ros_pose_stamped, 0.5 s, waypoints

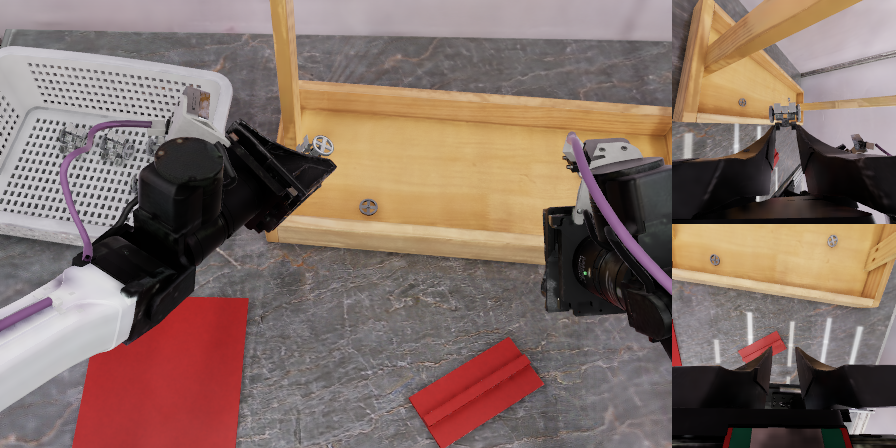R 274 -232 176, 58 5 -81, 10 -100 0, 36. L 386 36 195, 80 -50 -33, 6 -49 87, 31. Camera -23 -3 841, 47 2 -88, 3 -100 0
right_pose: {position: {x: 0.2737, y: -0.2318, z: 0.1759}, orientation: {x: -0.951, y: -0.047, z: -0.304, w: 0.013}}
right_gripper: {position: 0.0359}
left_pose: {position: {x: 0.3861, y: 0.0360, z: 0.1948}, orientation: {x: 0.778, y: 0.250, z: 0.374, w: 0.439}}
left_gripper: {position: 0.0311}

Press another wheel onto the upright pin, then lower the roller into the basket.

right_pose: {position: {x: 0.2707, y: -0.2326, z: 0.1727}, orientation: {x: -0.954, y: -0.054, z: -0.296, w: 0.012}}
right_gripper: {position: 0.0365}
left_pose: {position: {x: 0.4310, y: 0.2280, z: 0.2135}, orientation: {x: 0.891, y: 0.039, z: 0.345, w: 0.291}}
left_gripper: {position: 0.0002}
